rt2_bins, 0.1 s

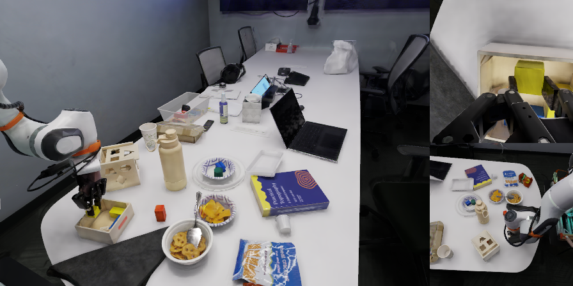R 360 227 77, -23 -4 -97, 95 22 -23, 33. Camera 36 -407 677, 76 38 -53, 42 -91 -4

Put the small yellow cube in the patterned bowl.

0 128 128 129 128 128 128 254
